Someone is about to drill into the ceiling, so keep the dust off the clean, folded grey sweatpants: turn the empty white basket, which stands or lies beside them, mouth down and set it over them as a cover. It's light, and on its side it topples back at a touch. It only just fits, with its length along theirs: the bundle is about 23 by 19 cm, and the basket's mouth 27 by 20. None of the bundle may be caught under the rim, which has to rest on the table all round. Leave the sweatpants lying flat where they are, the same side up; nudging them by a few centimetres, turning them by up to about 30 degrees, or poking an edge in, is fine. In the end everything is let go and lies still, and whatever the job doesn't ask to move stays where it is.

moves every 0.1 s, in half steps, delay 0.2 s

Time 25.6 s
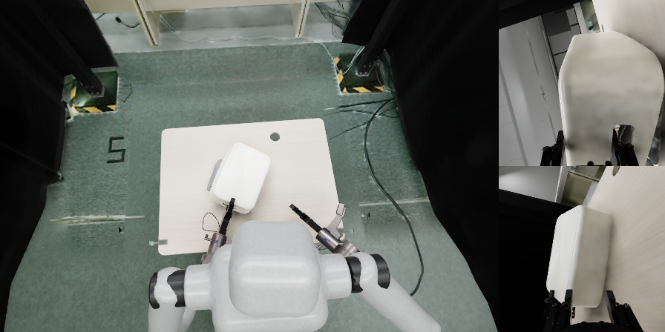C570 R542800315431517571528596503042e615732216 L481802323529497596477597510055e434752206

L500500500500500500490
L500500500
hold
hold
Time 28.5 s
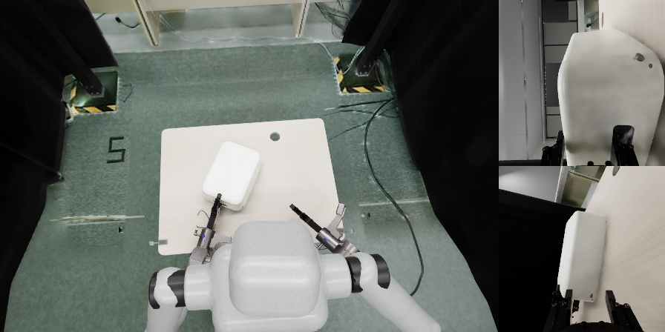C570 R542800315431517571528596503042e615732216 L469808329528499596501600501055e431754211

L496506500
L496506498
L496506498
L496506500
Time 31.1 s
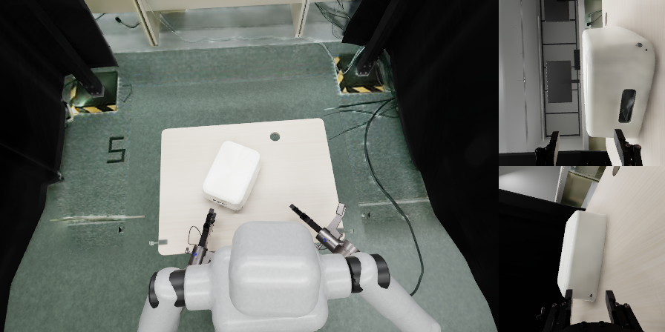C570 R542800315431517571528596503042e615732216 L463801311528500596501600499070e425742197

hold
hold
hold
hold
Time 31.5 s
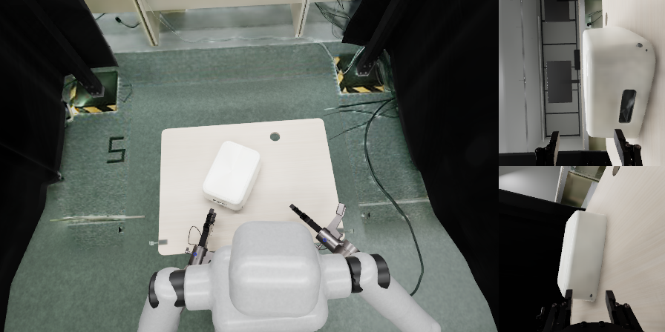C570 R542800315431517571528596503042e615732216 L463800311528500596501600500070e425742197

hold
hold
hold
hold
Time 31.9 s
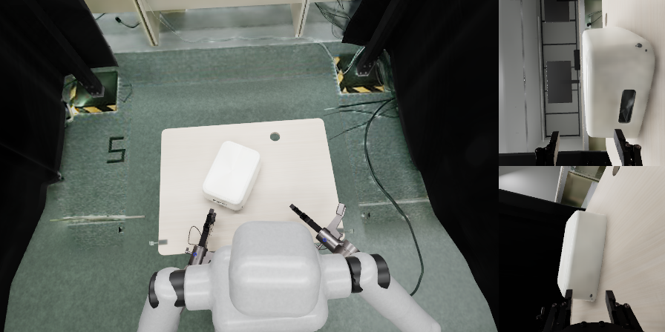C570 R542800315431517571528596503042e615732216 L463801311528500596501600499070e425742197

hold
hold
hold
hold
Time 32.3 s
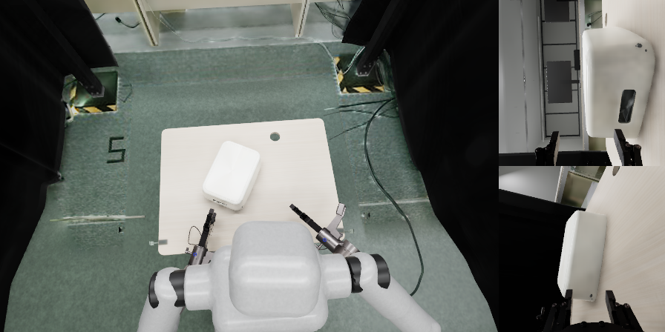C570 R542800315431517571528596503042e615732216 L463801311528500596501600499070e425742197

done
